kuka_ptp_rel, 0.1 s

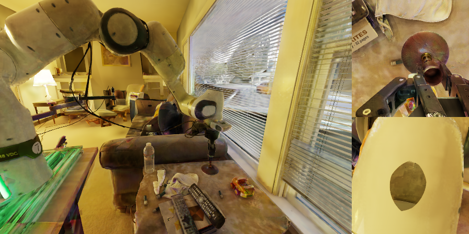R joints 6 58 4 -83 -7 142 39, 701 121 181, 3 0 -100, 40 92 1, 28. Camera 346 -469 579, 26 93 -27, 96 -26 2

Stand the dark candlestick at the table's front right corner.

PTP_REL {A1 0.35, A2 -1.98, A3 -0.21, A4 -4.03, A5 -0.17, A6 2.22, A7 0.70}
GRIP(0.0)
